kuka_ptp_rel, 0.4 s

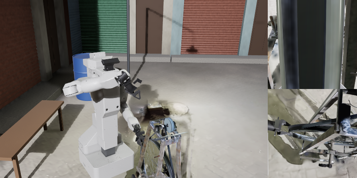R joints -104 -41 82 84 -40 -51 77, 636 -48 1163, 4 56 -83, 100 -7 0, 89. L joints -18 8 -12 -104 4 17 -2, 521 118 590, 91 -20 -37, -21 -98 0, 40. Torso joints -483. Base. Head 0 41. Camera 2045 -982 1840, -79 51 -34, 54 84 0

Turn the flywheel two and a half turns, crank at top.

R: GRIP(90.0)
L: PTP_REL {A1 -0.17, A2 -0.07, A3 0.03, A4 0.53, A5 -0.05, A6 -1.72, A7 0.04}
L: GRIP(79.3)
